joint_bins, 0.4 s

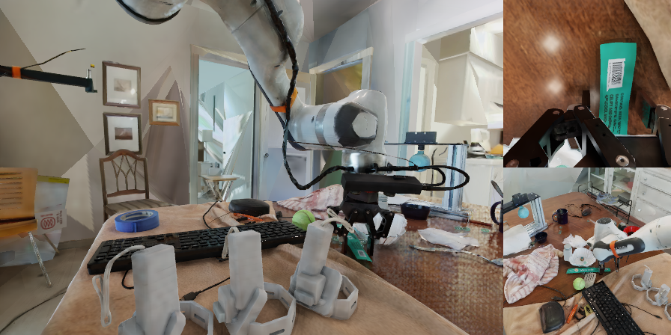R joints -12 54 1 -77 -2 130 -51, 721 -139 10, -1 0 -100, -65 76 0, 50. Camera 173 -392 228, 66 75 -7, 75 -66 3

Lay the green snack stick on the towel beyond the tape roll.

128 128 128 128 128 128 128 145
